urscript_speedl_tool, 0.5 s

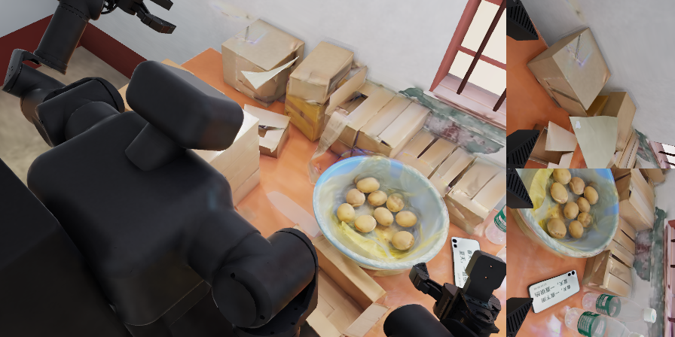R 412 836 366, 26 65 71, 92 6 -39, 107. L -221 693 1091, 77 62 17, 19 4 -98, 108. Camera 1011, 0 79 62, 100 0 0

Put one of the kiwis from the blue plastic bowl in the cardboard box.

speedl(in_tool([0.036, -0.101, 0.031, -0.02, -0.31, 0.19]), a=5) # right
rq_move(35) # right
speedl(in_tool([0.085, 0.141, -0.029, -0.34, -0.10, 0.37]), a=5) # left
rq_move(0) # left
